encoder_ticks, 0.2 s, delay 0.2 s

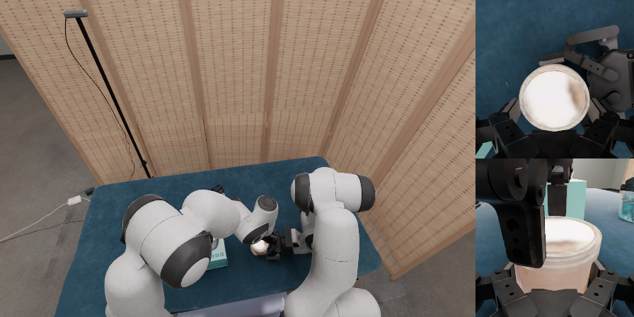R joints -1 34 -13 -148 86 98 132, 325 -110 20, 11 96 -25, 99 -11 0, 75. L joints -38 12 -10 -141 7 152 -80, 319 -110 70, 1 2 -100, -33 -94 -2, 80. Camera -123 10 1106, 68 -4 -73, -6 -100 -1
2036,2440,1905,362,3022,3161,3555,75,1616,2187,1931,449,2125,3774,1141,80

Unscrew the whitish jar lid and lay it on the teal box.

2039,2440,1904,360,3019,3167,3554,35,1599,2196,1953,446,2091,3795,993,41
